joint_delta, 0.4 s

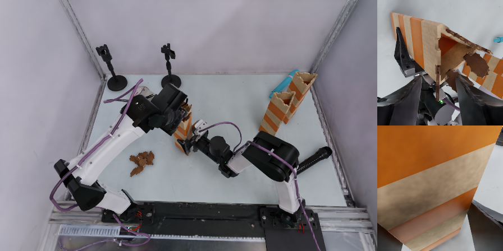R joints 53 116 42 72 3 1, 314 89 99, 65 76 -3, 76 -65 0, 73. L joints -43 82 94 -72 -24 -91, 264 101 287, 61 -4 -79, 63 -57 52, 44. Camera -184 21 963, 53 6 -85, 4 -100 -4

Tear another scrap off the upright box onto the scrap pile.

R502500500475507499494 L506489501497492501501
